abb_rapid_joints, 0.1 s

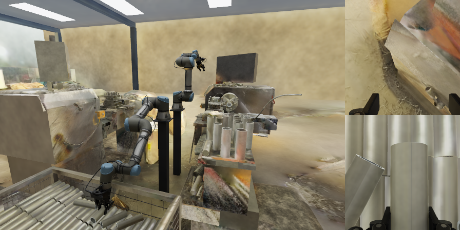R joints -178 -197 -17 -49 84 6, -132 -1149 489, -12 -15 -98, -99 8 11, 45. L joints -1 -91 -75 -85 71 40, 235 838 1406, 36 31 -88, 70 -71 3, 87. Camera 615 -2063 1384, -27 94 -22, 96 28 0
T_ROB_R: MoveAbsJ [-178.1,-197.2,-16.7,-49.2,83.8,5.7], vmax, fine, tool0;
T_ROB_R: g_MoveTo 45.3;
T_ROB_L: MoveAbsJ [-1.2,-90.8,-74.8,-85.0,70.9,40.0], vmax, fine, tool0;
T_ROB_L: g_MoveTo 87.5;

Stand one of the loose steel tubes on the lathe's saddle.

T_ROB_R: MoveAbsJ [-177.7,-195.2,-19.1,-48.1,83.2,3.3], vmax, fine, tool0;
T_ROB_R: g_MoveTo 4.4;
